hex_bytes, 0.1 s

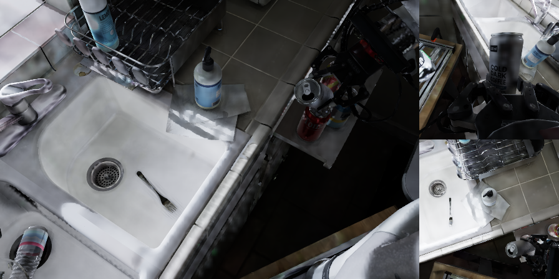R 232 631 470, -73 61 -31, -51 -18 84, 56. Camera 754, 0 87 50, 100 0 0

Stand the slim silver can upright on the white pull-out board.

7528406DD7078978B55B8
